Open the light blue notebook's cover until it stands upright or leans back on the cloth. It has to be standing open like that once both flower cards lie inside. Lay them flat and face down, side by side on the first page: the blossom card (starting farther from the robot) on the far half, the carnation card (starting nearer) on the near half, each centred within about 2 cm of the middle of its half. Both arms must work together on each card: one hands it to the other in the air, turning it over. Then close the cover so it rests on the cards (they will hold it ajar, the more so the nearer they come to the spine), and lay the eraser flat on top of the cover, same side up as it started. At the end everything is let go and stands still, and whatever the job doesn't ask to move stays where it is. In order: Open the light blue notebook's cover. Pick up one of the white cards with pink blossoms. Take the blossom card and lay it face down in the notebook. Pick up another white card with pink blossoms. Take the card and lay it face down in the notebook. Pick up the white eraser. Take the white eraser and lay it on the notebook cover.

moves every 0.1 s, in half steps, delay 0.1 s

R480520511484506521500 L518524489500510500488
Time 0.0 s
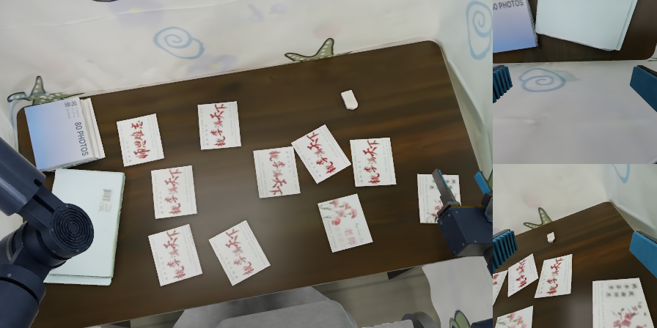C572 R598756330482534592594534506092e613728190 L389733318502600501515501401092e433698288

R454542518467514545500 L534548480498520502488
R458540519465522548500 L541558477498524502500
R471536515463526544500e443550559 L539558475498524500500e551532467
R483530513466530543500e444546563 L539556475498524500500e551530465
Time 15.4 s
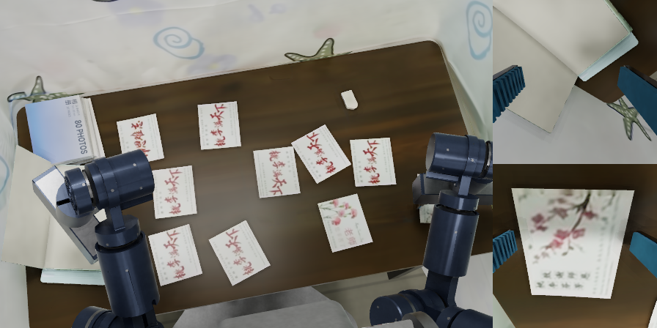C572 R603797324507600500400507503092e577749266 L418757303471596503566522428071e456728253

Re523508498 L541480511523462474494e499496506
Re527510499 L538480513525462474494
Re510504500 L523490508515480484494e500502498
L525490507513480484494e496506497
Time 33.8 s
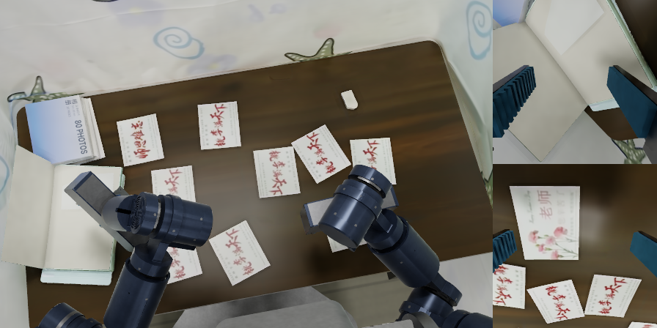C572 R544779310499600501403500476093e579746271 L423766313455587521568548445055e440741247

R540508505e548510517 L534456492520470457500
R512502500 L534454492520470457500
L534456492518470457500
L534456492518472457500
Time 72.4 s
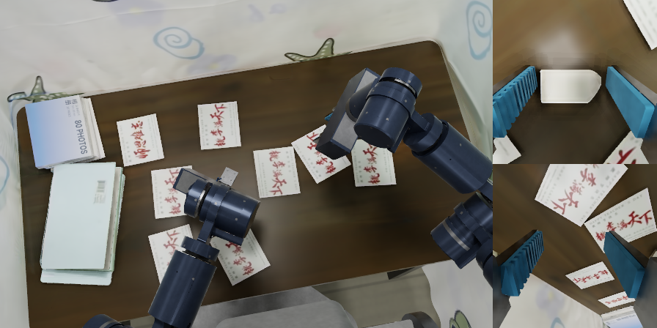C572 R537771357475596513454501411049e601729307 L488798331514595528590500457053e457732245

L500500500500500500492
hold
hold
hold
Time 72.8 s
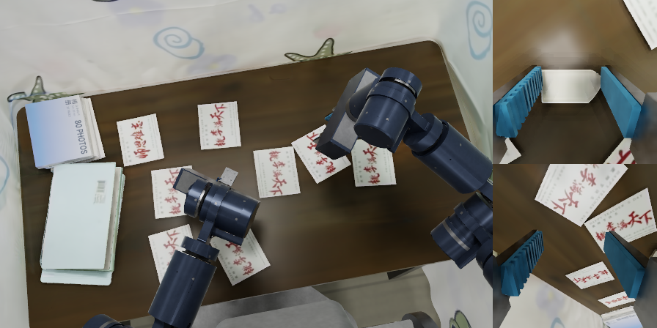C572 R537771357475596513454501411049e601729307 L488798331514595528590500457044e457732245

L500500500500500500506
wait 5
L498454500
L496408499
L463422493498486498500
L431450487497476495500
L399476484497466495500
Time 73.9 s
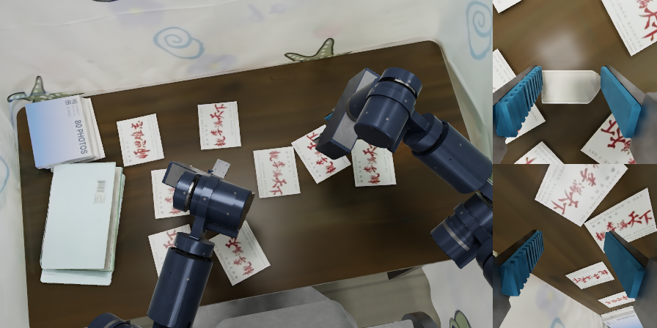C572 R537771357475596513454501411049e601729307 L483783331513595529593498463044e459730245

L378496478495458493500
L372502475495456493500
L372500477495458493500
L374498479495458493500
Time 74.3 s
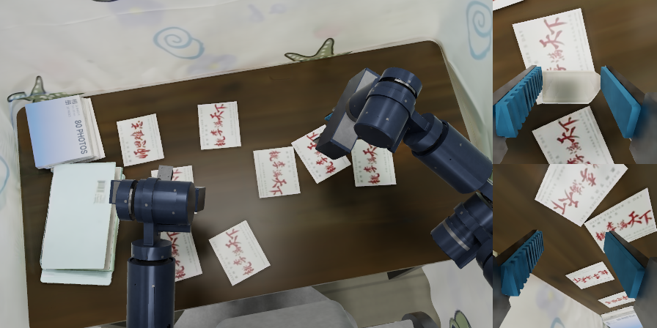C572 R537771357475596513454501411049e601729307 L457781326509595529599493493044e456734242

L372498479495456493500
L372498477496456491500
L376498479496458491500
L384500481497460493500
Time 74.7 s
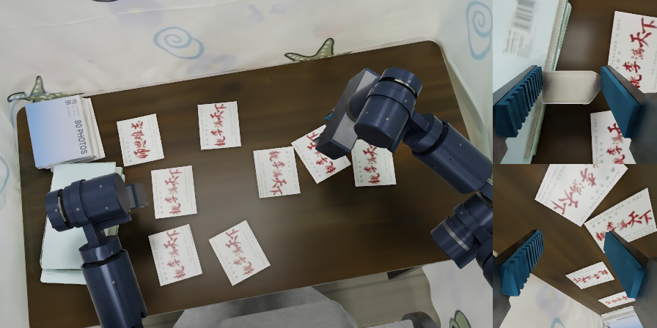C572 R537771357475596513454501411049e601729307 L429782321506596527596487525044e452737245

L387502481497462495500
L433522490496478497500e496494520
L474538497500492498500e512494500
L494526499
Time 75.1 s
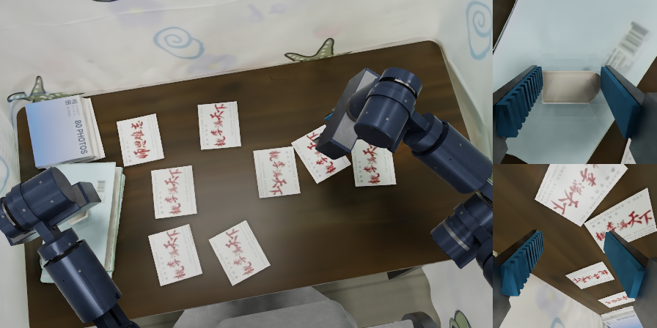C572 R537771357475596513454501411049e601729307 L410783318502597526588486546044e447737250

L498508498
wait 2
L502502500
L500504500
L500504500
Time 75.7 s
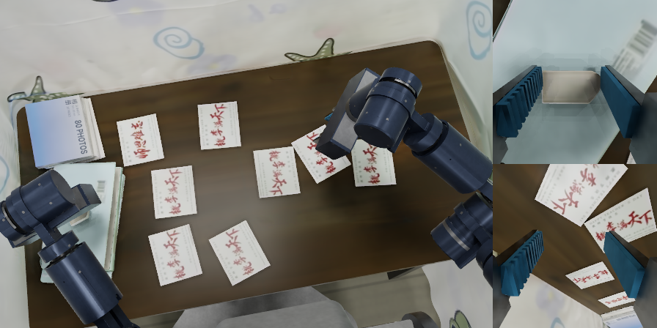C572 R537771357475596513454501411049e601729307 L409787318503596527587484547044e448737249

L500504500
L500504500e509492504
L500506500e511490504
L502506500
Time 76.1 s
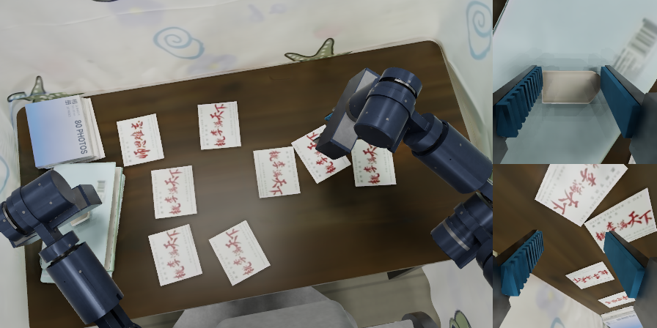C572 R537771357475596513454501411049e601729307 L410788318503596527587484546044e449737249

hold
L500504500
L500504500
L500504500
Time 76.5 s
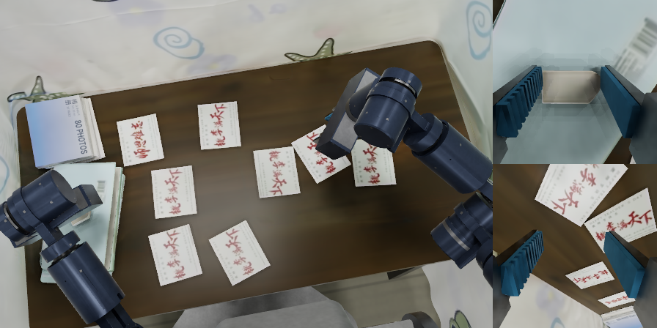C572 R537771357475596513454501411049e601729307 L410788318503596527587484546044e450737249

L500504500
L500504500
L500506500
L500506500
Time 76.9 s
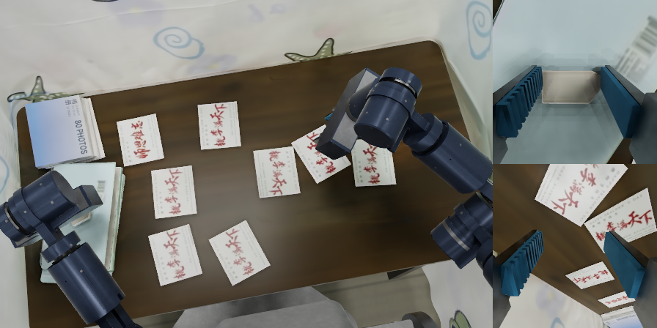C572 R537771357475596513454501411049e601729307 L410789318503596527587484546044e450737249

L500500500
L500500500
hold
hold
L500500500500500500523
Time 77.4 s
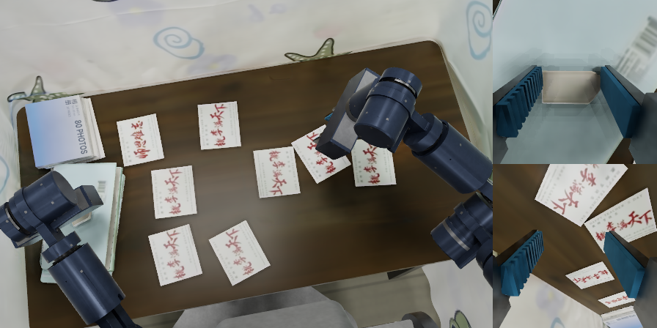C572 R537771357475596513454501411049e601729307 L410789318503596527587484546044e450737249

L500500500500500500523
L500498500500500500509
hold
L502470500
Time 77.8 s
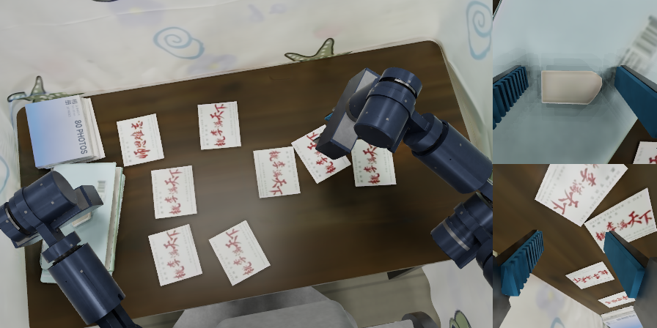C572 R537771357475596513454501411049e601729307 L410789318503596527587484546067e450737249

L504442499
L518438501
L535448500
L545452500
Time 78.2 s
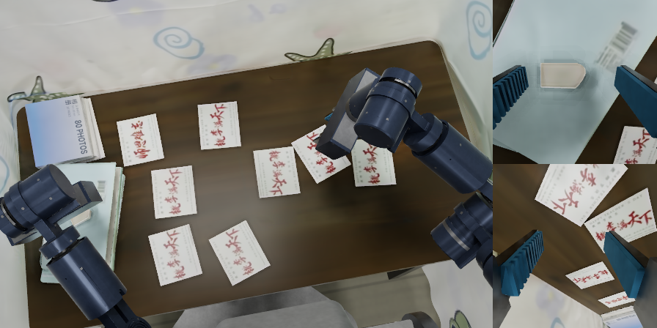C572 R537771357475596513454501411049e601729307 L412780317503596527587485547067e452734252

L547456498
L529474499e501500494
L508492499e489512496
hold
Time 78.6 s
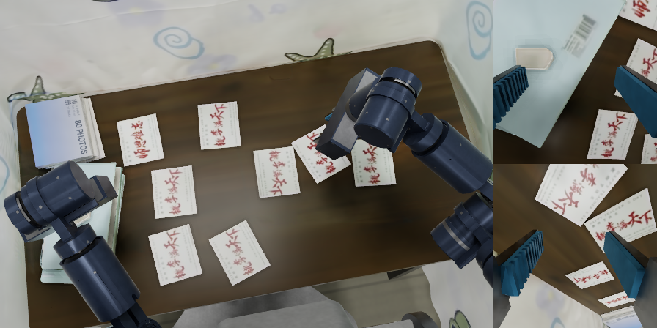C572 R537771357475596513454501411049e601729307 L420773317503596527587484546067e455731251

hold
hold
hold
hold
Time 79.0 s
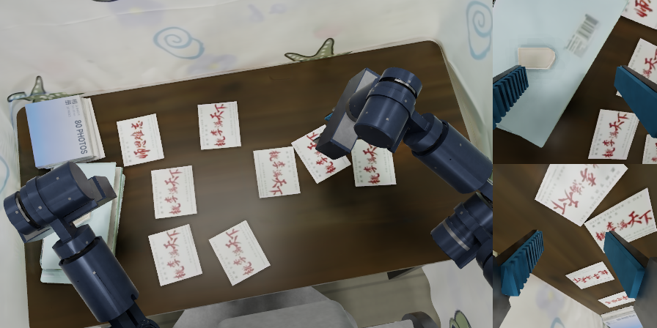C572 R537771357475596513454501411049e601729307 L420773317503596526587484547067e455731251

hold
hold
hold
hold
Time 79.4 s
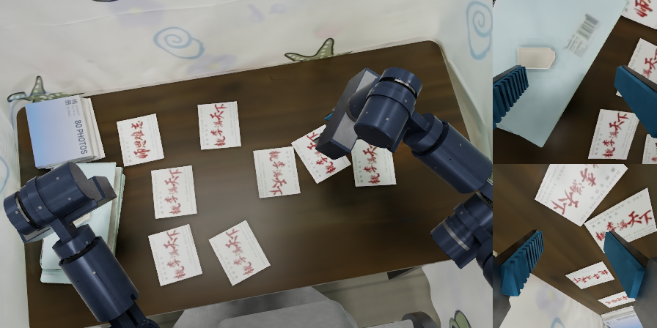C572 R537771357475596513454501411049e601729307 L420773317503596526587484547067e455731251

hold
hold
hold
hold
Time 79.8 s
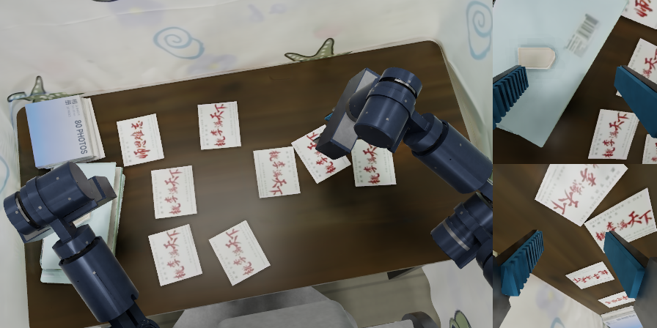C572 R537771357475596513454501411049e601729307 L420773317503596526587484547067e455731251

done
